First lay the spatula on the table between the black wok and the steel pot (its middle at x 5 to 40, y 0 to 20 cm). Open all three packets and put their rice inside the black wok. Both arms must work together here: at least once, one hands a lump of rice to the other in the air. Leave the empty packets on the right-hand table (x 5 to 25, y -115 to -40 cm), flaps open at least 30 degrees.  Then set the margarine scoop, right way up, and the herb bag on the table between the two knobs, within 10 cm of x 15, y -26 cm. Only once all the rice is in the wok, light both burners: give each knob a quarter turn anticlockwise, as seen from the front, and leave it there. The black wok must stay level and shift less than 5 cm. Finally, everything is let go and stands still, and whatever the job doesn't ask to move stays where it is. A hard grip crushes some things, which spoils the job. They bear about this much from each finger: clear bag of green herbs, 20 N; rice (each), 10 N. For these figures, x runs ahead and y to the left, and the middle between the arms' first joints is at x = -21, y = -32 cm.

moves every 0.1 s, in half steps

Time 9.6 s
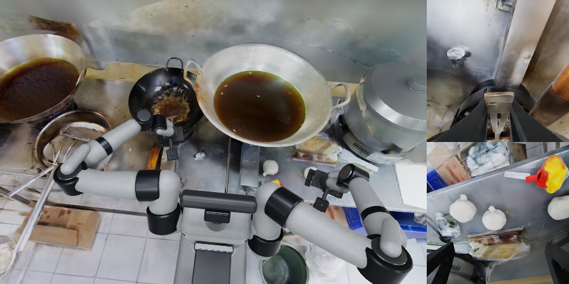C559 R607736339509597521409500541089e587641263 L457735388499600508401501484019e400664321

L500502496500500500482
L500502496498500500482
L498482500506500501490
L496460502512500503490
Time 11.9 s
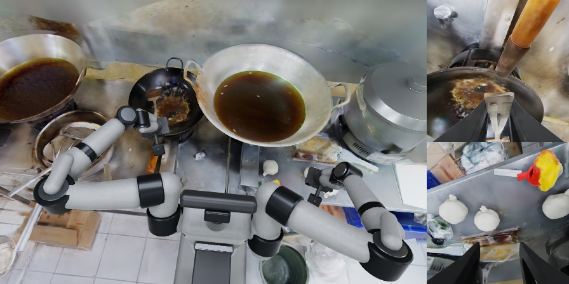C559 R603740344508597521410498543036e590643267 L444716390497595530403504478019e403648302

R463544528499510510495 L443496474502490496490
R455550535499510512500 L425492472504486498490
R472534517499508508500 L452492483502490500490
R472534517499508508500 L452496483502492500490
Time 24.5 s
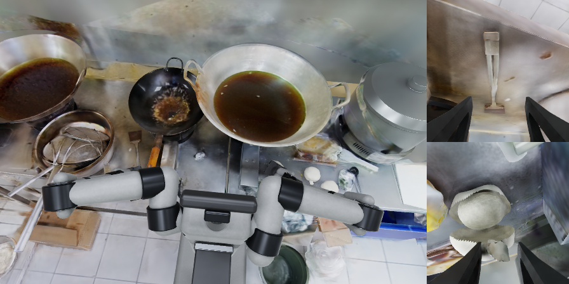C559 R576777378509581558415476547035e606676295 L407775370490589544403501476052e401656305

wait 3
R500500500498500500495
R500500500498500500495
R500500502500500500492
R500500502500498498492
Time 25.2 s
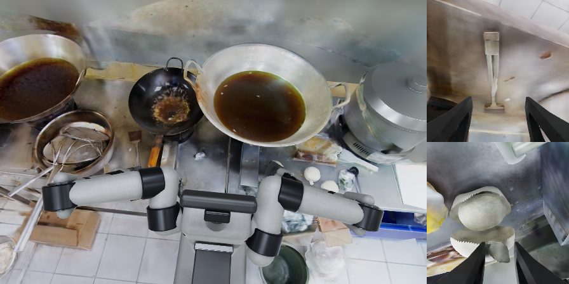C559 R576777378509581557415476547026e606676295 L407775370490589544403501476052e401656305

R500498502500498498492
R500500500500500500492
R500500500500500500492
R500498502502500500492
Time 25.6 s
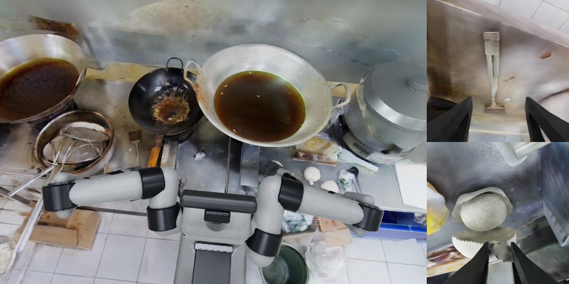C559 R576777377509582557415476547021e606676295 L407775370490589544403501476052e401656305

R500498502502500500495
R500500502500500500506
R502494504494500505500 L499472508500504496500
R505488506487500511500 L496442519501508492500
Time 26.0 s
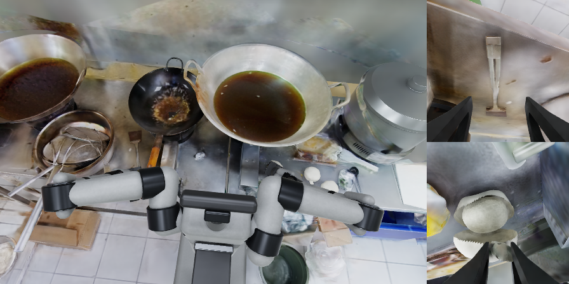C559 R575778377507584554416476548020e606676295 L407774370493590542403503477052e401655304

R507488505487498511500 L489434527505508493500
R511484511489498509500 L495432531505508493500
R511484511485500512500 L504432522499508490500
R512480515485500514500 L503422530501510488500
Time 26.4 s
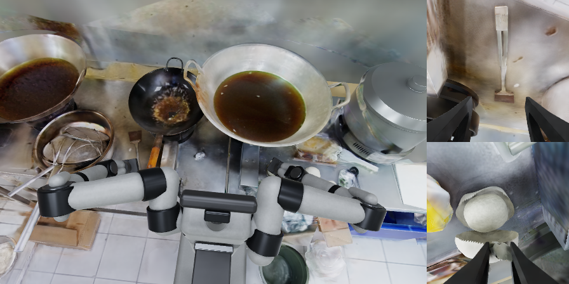C559 R577775377499590544417475550020e606673295 L408761374502590543402510484052e404649301

R507484513491500509500 L501444524503508494500
R505484513491500509500 L512452519499508492500
R503486512487500513500 L524444520497512488500
R510480519487500513500 L528426533500514486500
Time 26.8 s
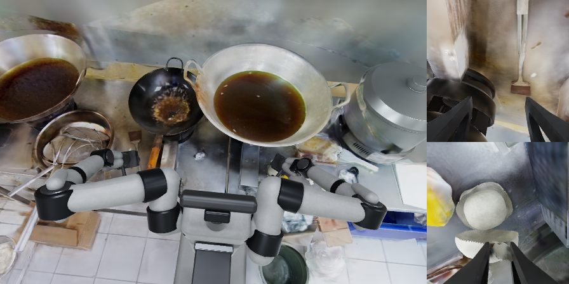C559 R579773379492593535420473553020e606672297 L412750378514590540402519491052e405646299

R506486515491500509500 L514450521499508492500
R504486516491500509500 L524460516497508490500
R503488514487498511500 L542456516495512487500
R510482519485500514500 L551442527496516484500
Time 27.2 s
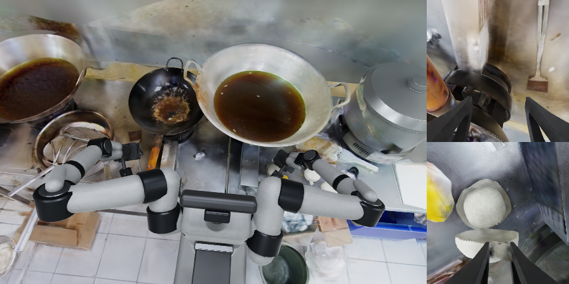C559 R580771381484595527421471555020e606673299 L418741381524590536404526498052e405646299

R506486515491500509500 L534460518497510488500
R503490514493500507500 L538470514495510488500
R501490510489498509500 L554468512491514487500
R506486515489500511500 L569460521492518483500
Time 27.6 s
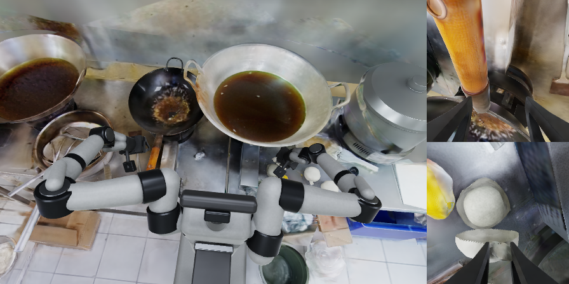C559 R581770382478596519423471557020e606676302 L428734383535589527407535505052e403648302

R503488514495500507500 L542474514497510490500
R499494508498500504525 L543482507495510490500
R496496504500500502525 L559478508491514487500
R499496506500500500515 L574474512490518485500
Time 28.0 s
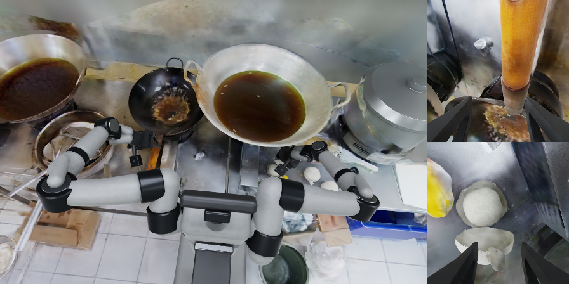C559 R581769383476596517424471557043e606676303 L439730385546587518411545510052e401651306

R499496506 L545486507493510493500
R491494495505500493519 L545492505493510493500
R486494483508500485519 L557490502489514489500
R483496472508498479511 L577488504488516485500
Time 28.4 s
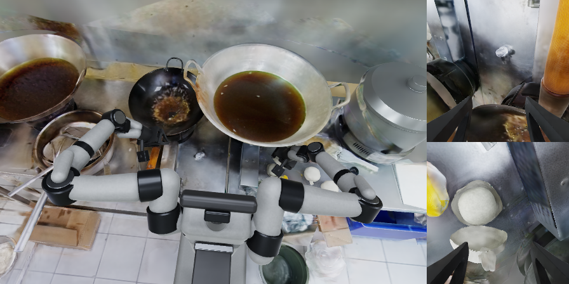C559 R578768382481596521422473556061e606674301 L450728385554584508416552514052e400657313

R496502478505500487500 L548496501493510493500
R496498480506500485500 L544500499491510493500
R493500475510500477500 L556502496487514491500
R476500464509498475500 L578502496487518487500
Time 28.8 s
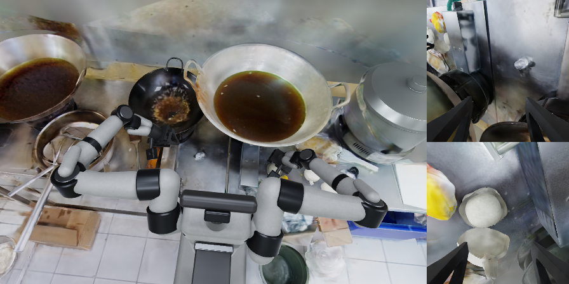C559 R575768377494596526419480554062e606670297 L462728384560580496421559516052e399665320

R490500479506500483500 L550500499491512493500e500546534
R505508491506500483500 L546502497491510495500e501546532
R512520497510500477500 L555518486485512494500
R499528488508498477500 L574526476479516488500
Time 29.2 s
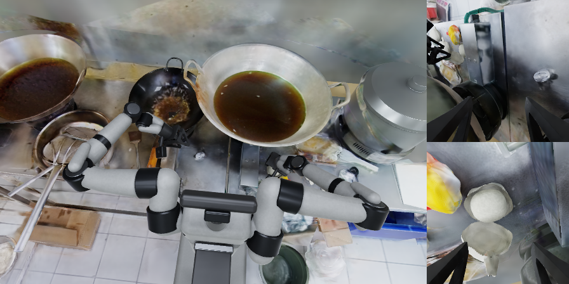C559 R576769376508594533416488553062e606670296 L473730382563576483426565516052e401674328

R495522488503500488500 L545512489489510493500
R502530498505500487500 L544508493491510495500
R509540509508498481500 L547518487488512497500
R504550502506498481500 L558524478485514494500
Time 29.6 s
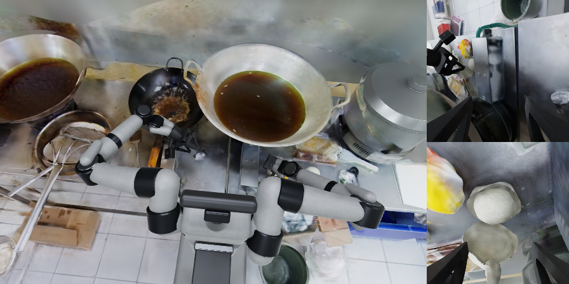C559 R577773377517591538415494552062e606673297 L481733379565571473430570515052e404680334

R504540500503500488500 L544516483489512495500
R506532503501500494500 L533512490492508497500
R507528505 L525512491492506499500
R505526506 L523512489494506499500
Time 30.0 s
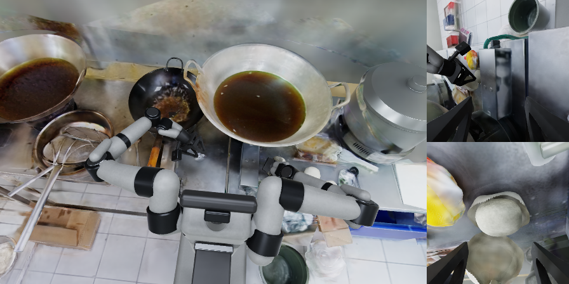C559 R579780378522590538414499552062e606679300 L489737376565566463433573513052e408685340

R502520504500500498500 L517508492496506500500
R503516506 L513508495496506500500
R501512506 L512506495
R503512506 L512504497498502500500
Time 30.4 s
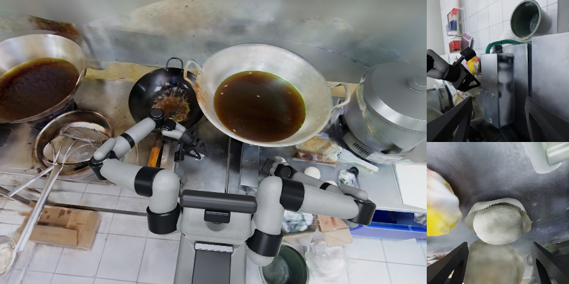C559 R579783379523590538414500552062e606682301 L492739374565564459434574512052e410687342

R505512506502500498500 L512506495498504500500
R505512506 L512506495498504500500
R502510504 L506506499
R500506502 L502504500
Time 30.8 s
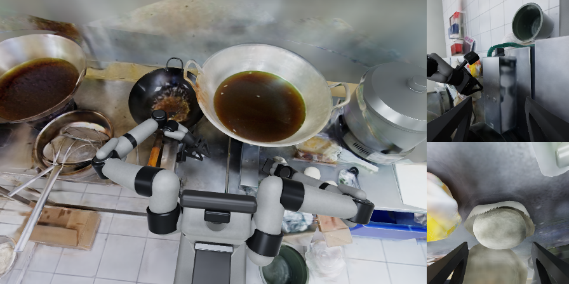C559 R579785379523589538414500552062e606683301 L494739373565563457435575512052e411688343

hold
hold
hold
R505508510504492498500
R508514517504484498500
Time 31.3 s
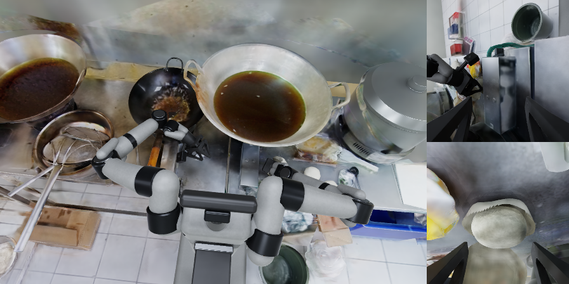C559 R580785381523588541413500549062e606684302 L494740373564563457435575512052e411688343

R507522513502484500500
R503522508500488500500
R498526502500494500500
R496526500
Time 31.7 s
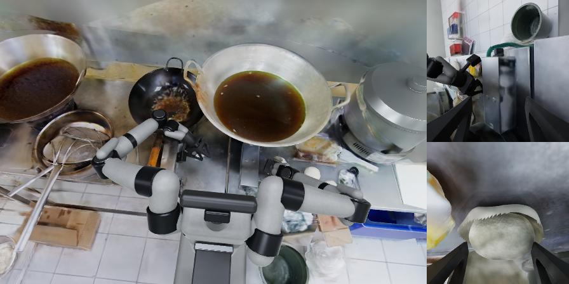C559 R582790383521588543410501543062e606687303 L494740373564564457434574512052e411688343

R496518496
R498506498
R498504496498500502495
R498504496498500502495
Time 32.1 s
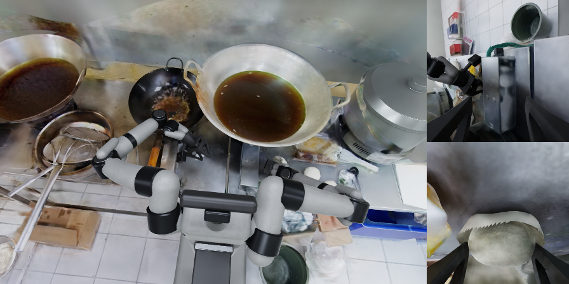C559 R581791383521588543410501543061e606688303 L494740373564564457434574512052e411688343

R498504498498498500492
R498504498498500500492
R500502496498500500492
R500502498500500500494
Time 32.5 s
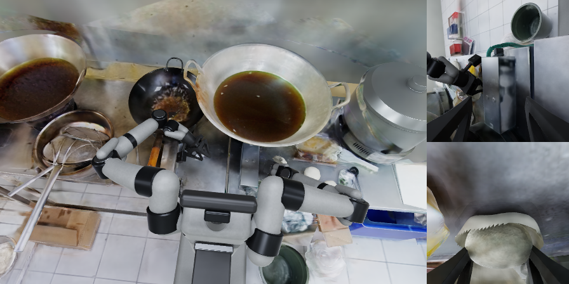C559 R581791383521588543410500543049e606688303 L494740373564564457434574512052e411688343

hold
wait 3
R502488498
R502472498
R500454500
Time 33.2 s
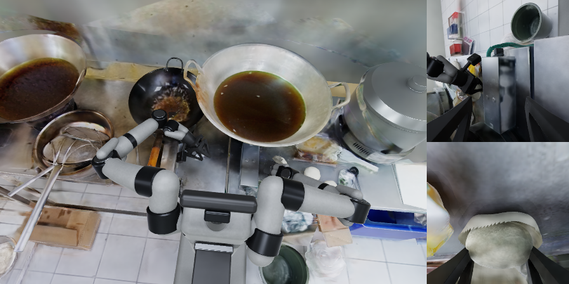C559 R581789382520588543410500543048e606686302 L494740373564564457434574512052e411688343

R500442504
R495440488
R488442467
R486448459
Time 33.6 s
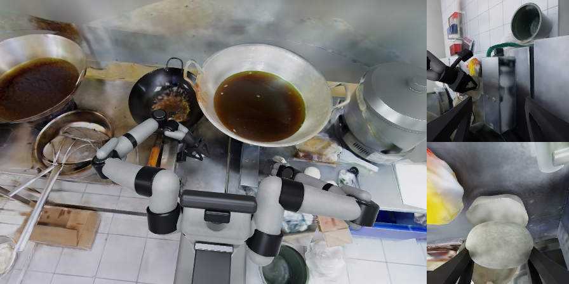C559 R578779377519588543409500542048e606678298 L494740373564564457434574512052e411688343

R491446469
R498464486
R504482500
R507490507
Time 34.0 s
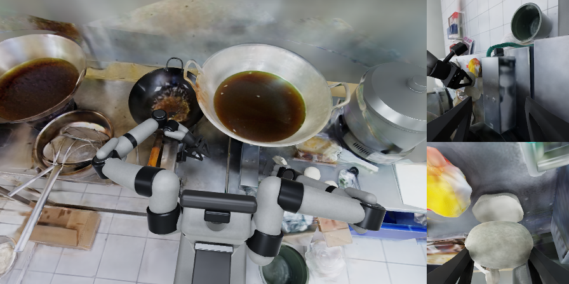C559 R576775373519588543409500542048e606673295 L494740373564564457434574512052e411688343

R505492508
R505492506
R502494504
R502496502
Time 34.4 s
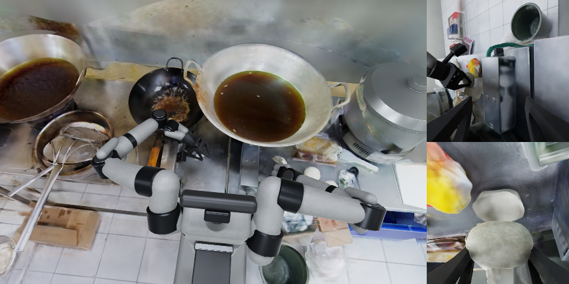C559 R577774374520588543409500542048e606672295 L494740373564564457434574512052e411688343

hold
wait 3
R477486494507492505500
R457472489513484511500
R438462487520478516500
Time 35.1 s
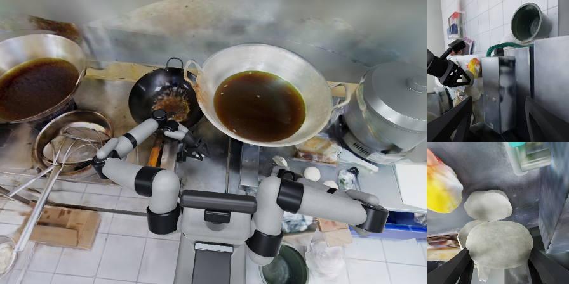C559 R571770372513586550407493536048e605670293 L494740373564564457434574512052e411688343

R440460488524478516500
R463474490515486510500
R461482492513484511500
R445480494522478514500
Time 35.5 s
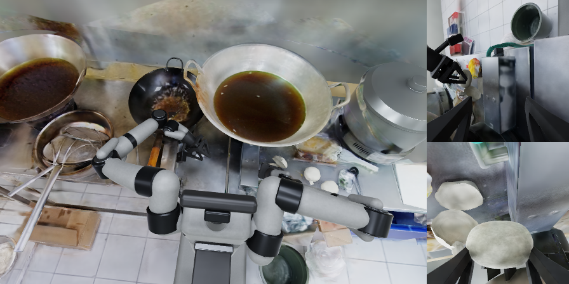C559 R562764371499578562404482522048e605667289 L494740373564564457434574512052e411688343

R430484489524474518500
R432490489522476516500
R437494495522476516500
R433498497522474518500
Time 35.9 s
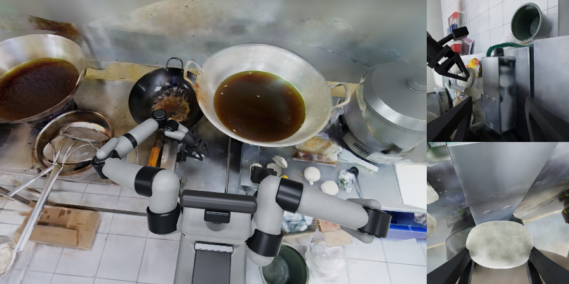C559 R550761371480566573405470501048e605669289 L494740373564564457434574512052e411688343

R431504497522472516500
R431508497522474516500e500540534
R428506500522472516500e496544541
R425494516528468513500
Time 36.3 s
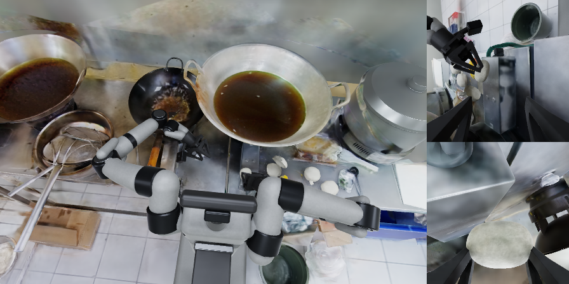C559 R538764368461553575410462480048e605678295 L494740373564564457434574512052e411688343

R420478527530468515500
R418492509522468514500
R420494501515470512500
R418480505515470510500
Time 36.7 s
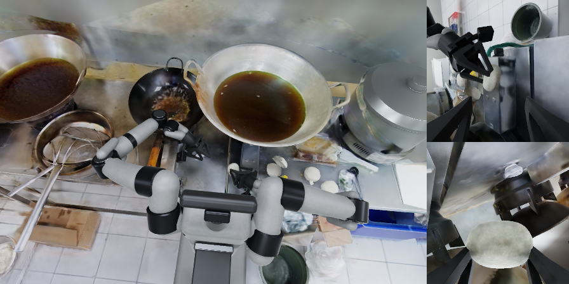C559 R523761371442538572420460456048e604686301 L494740373564564457434574512052e411688343

R438482503511478507500
R431468495505474508500
R417454493501468506500
R411432496501470508500
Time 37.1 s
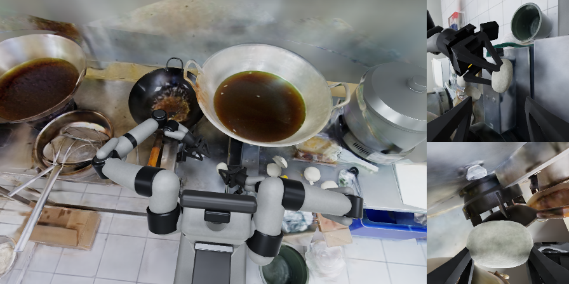C559 R511758369430535562429458443048e603689305 L494740373564564457434574512052e411688343

R419424497499474508500
R457458495498484504500e492480521
R484482500502494502500e494486515
hold
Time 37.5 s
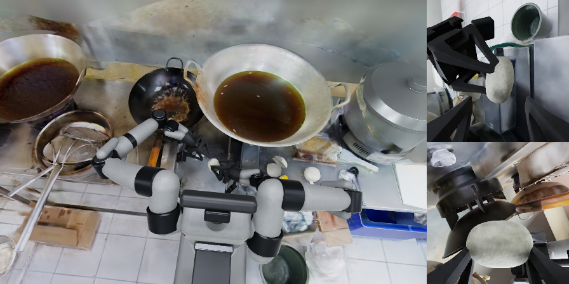C559 R502748370422532554437457435048e602685309 L494740373564564457434574512052e411688343

hold
R494498499
R496498498
hold
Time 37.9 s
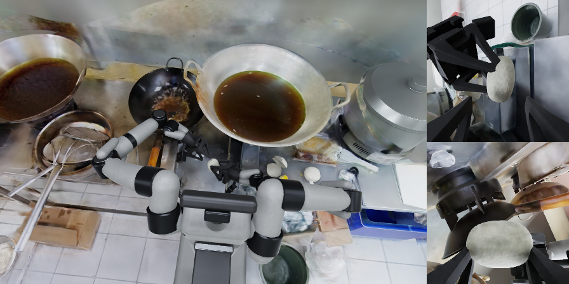C559 R501748369422532554437457435048e602686309 L494740373564564457434574512052e411689343

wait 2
L513516493
L525530485
L525526485
L521522486
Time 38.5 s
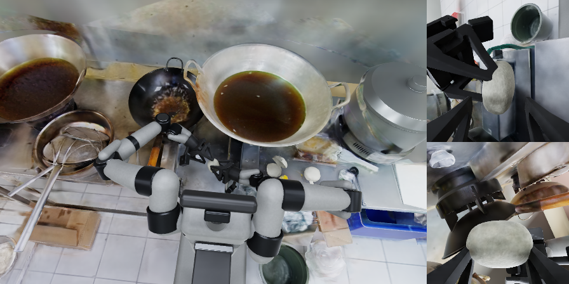C559 R501748369422532554437456435048e602686309 L497744371564564457434574512052e412692343

L519520488
L521520486
L517516488
L513512491
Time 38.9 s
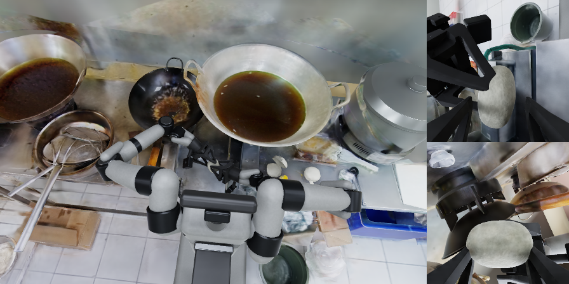C559 R501748369422532554437456435048e602686309 L500747370564564457434574512052e412694343

L513510491
L513510491
L513510491
L511512491
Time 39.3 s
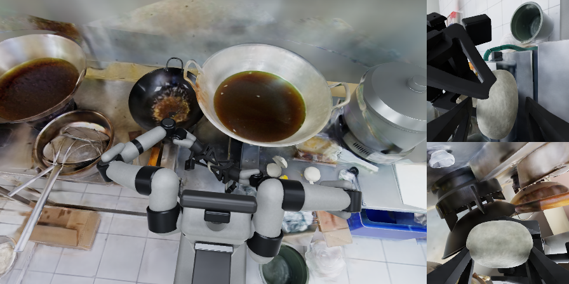C559 R501748369422532554437456435048e602686309 L502749369564564457434574512052e412696343

L509508493
L508504495498500498495
L504502496498500498495
L504502496498500498495
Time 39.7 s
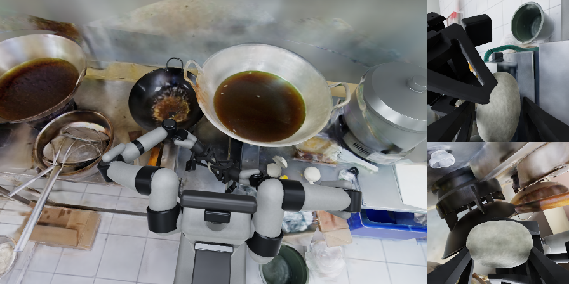C559 R501748369422532554437456435048e602686309 L503749368564564457434574513046e413697343

L502502496498500498495
L502502496498500498495
L502500498498500500495
L502500500500500500495
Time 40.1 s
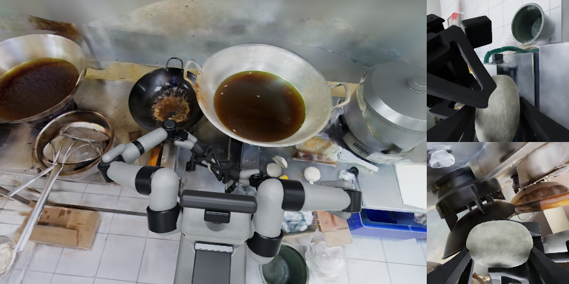C559 R501748369422532554437456435048e602686309 L503750368564563456434575512039e413697343

L500500500500500500495
L500498502500500500495
hold
hold
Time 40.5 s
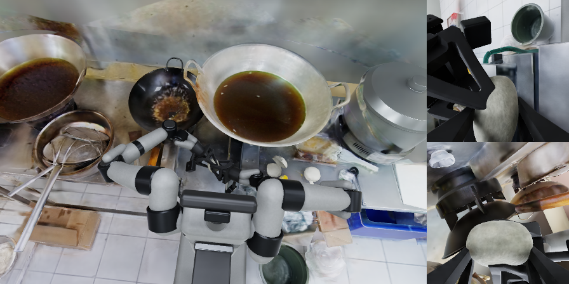C559 R501748369422532554437456435048e602686309 L503750368564563456434574512034e413697343

hold
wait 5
R498502502500500500522
R498502502500500500522
R500500500500500500512
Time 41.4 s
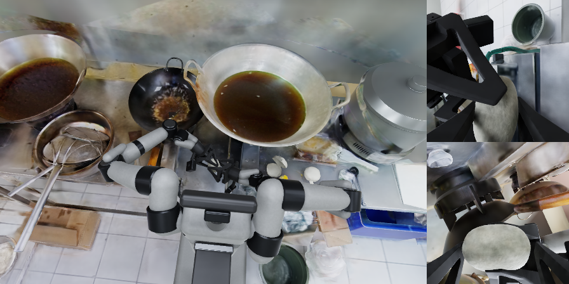C559 R500747369422531554438456435068e602685309 L503750368564563456434575512034e413697343

R504502502 L498502498
R529494489498502498500e502466486 L479482514502500502500
R554488474498504498500e506444465 L461464528504498502500
R560488479500506498500 L459460533506498501500
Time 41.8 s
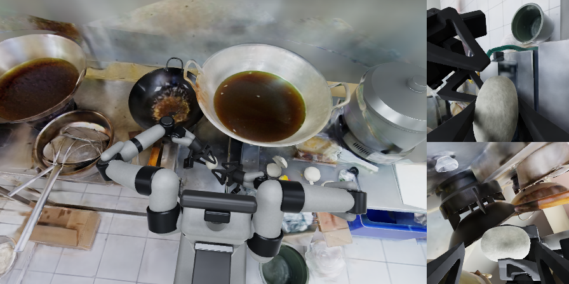C559 R507747366423533554437455437069e603680306 L499745370564564457434574513034e412693343

R559496492500512498500 L464460538512494503500
R561506489498516496500 L466454540517492504500
R573514490495520494500 L465446546521490504500
R552510494498514496500 L475458533514492502500
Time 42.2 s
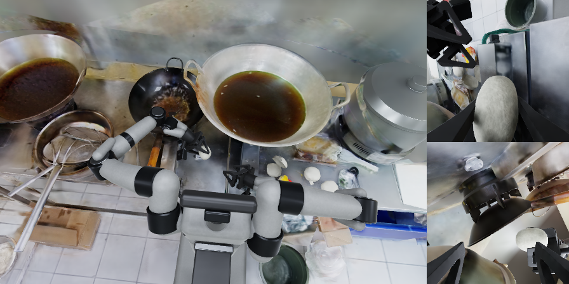C559 R519748364430536561429456445069e604674298 L493737379564570468431571517034e409686341

R550512497496516498495 L474470535515492504500
R560518498494520497495 L468470544519490504500
R576526496491524495492 L462460556525488503500
R554520496496518496492 L472474537517492504500
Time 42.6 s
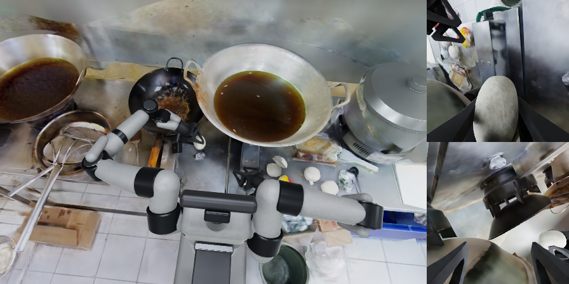C559 R530751364438539568422456455060e604671293 L487730387564574481429567521034e407682338

R554520494496518496492 L472484537515492504500
R562522493494520497492 L465484550521490504500
R578528494491524495492 L458478563523488504500
R556520496494518497492 L470492537513492505500
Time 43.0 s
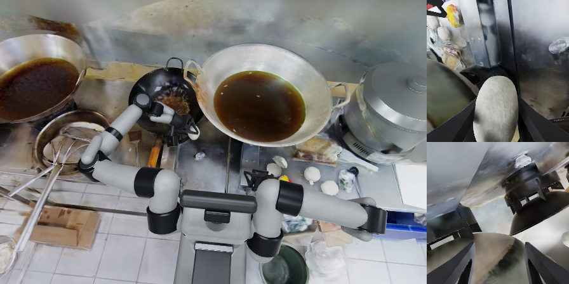C559 R542755364448543574416457467047e603669290 L481726397563578495426562526034e405680337

R552518494494518497492 L472498537513490505500
R562520495494522497492 L463498552517488504500
R578528494491524495492 L455494565521486504500e494524499
R555522492494518497495 L468500544512490503500e496522500
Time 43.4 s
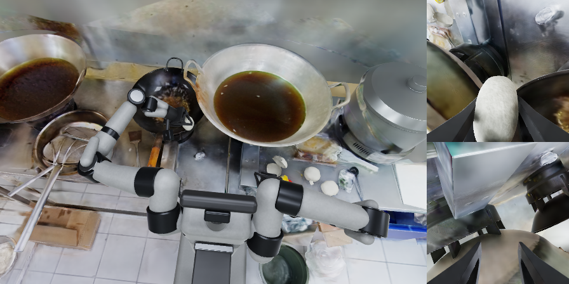C559 R553758363459547578412457480035e603667288 L474723408561579510422557527034e405682337

R554518494496518496500 L470512539509490505500
R562518497494522497500 L465514552513488507500
R578524496491524495500 L459508565517484506500
R556518496496518496500 L472506543512490503500
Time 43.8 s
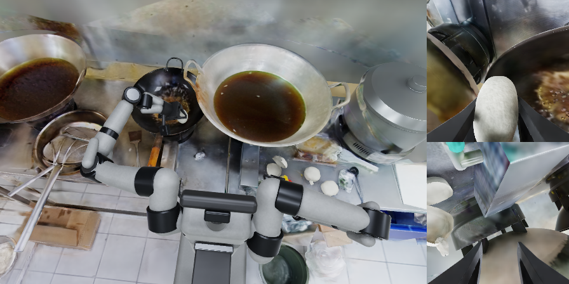C559 R564762362470551581410458493034e603666287 L467724418556580522418550526034e405685338

R554516498498518496500 L476512543510490503500
R564520497494520497500 L470516556513486507500
R580524497493524495500 L463516566515484506500
R556516498496518496500 L477512545510490503500
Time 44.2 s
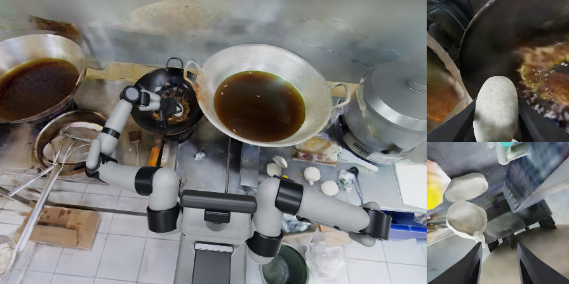C559 R576766362482554582409459507034e603667287 L461726429550580534413544523034e407689340

R550518495496516496500 L479518545508488503500
R564520497493520495500 L474522555511486507500
R578524498493526495500 L467524566513482509500
R554516496496518496500 L481518544507488505500
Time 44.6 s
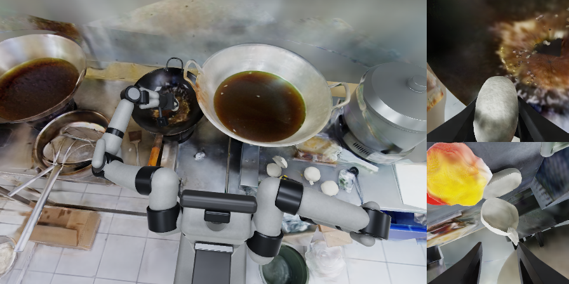C559 R587770361494558581410462520034e603667287 L456730440542579544409538517034e410694343

R552518494496516496500 L485522544507488505500
R564522497494520497500 L478528555507486511500
R576528496493524495500 L477528565509482513500
R548520497496516496500 L489514545507488507500e528522521
